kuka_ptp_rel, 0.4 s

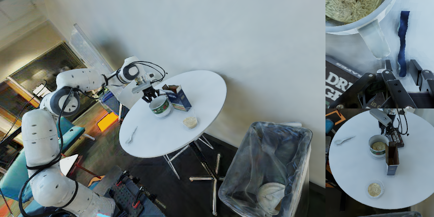R joints 7 37 5 -82 -9 108 -23, 657 102 16, -18 -15 -97, -61 80 -1, 32. Camera 239 -762 519, 39 77 -50, 60 -63 -50

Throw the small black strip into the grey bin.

PTP_REL {A1 -0.29, A2 -0.09, A3 0.43, A4 -0.02, A5 -0.23, A6 -0.12, A7 0.13}
GRIP(31.8)
